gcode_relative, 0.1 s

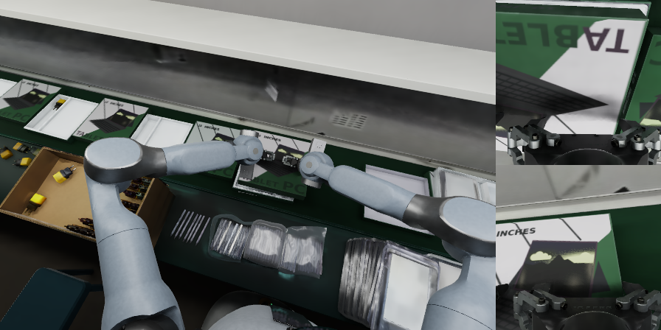R 654 18 96, 53 14 -84, 2 -99 -15, 103. L 649 187 106, 54 -2 -84, -5 100 -5, 103. Camera 105 75 932, 50 15 -85, 28 -96 0

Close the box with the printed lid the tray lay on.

T1 G91 G1 X-0.4 Y3.2 Z-1.7 A0.1 B0.1 C-0.1 S103.2
T2 G91 G1 X-0.1 Y3.0 Z-0.6
